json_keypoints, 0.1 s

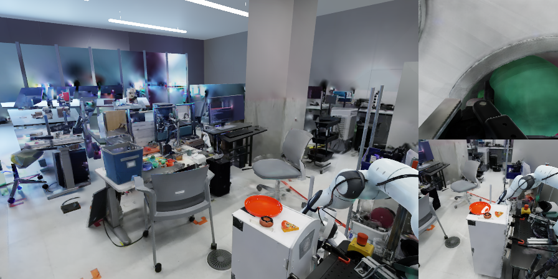R 519 -296 -377, 13 22 -97, -75 66 5, 55. Camera -1 772 626, 77 -57 -27, -60 -80 0
{"arm": {"points": [503.2, -323.2, -261.3, 547.6, -321.0, -378.9, 490.9, -271.6, -375.3]}}

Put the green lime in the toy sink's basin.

{"arm": {"points": [503.5, -322.0, -260.6, 532.5, -307.0, -377.4, 505.8, -283.7, -375.6]}}
